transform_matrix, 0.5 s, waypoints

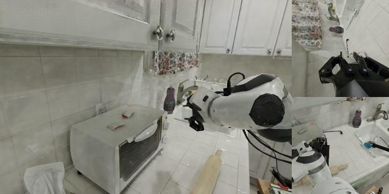R 509 -111 232, 50 -77 -39, -23 32 -92, 50. Camera 484 503 471, 31 -90 -29, -94 -34 4
matrix: -0.835 -0.235 0.498 0.509 -0.550 0.315 -0.774 -0.111 0.025 -0.920 -0.392 0.232; gripper: 0.050

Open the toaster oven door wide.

matrix: -0.581 -0.257 0.772 0.549 -0.814 0.191 -0.549 0.027 -0.007 -0.947 -0.320 0.221; gripper: 0.051
